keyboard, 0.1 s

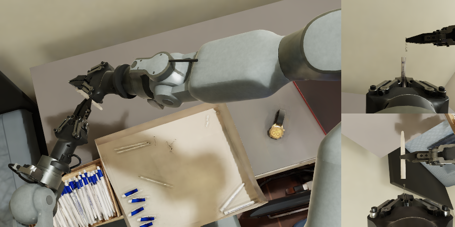R -233 948 336, -79 58 20, -31 -9 -94, 3. L -207 1026 317, 37 5 93, 81 -50 -30, 9. Camera 1248, 0 96 26, 100 0 0

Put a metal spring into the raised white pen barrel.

R> f2 x3 L> x9
